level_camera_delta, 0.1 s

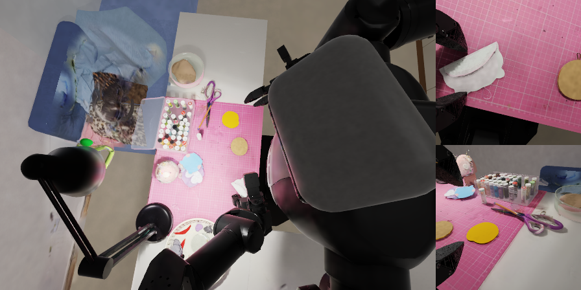R 124 770 316, -77 58 -26, 55 82 19, 85. L 115 874 -39, -4 97 25, 99 0 16, 63. Camera 882, 0 98 19, 100 0 0

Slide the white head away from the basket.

R500500500500500500501 L506500501502506499499
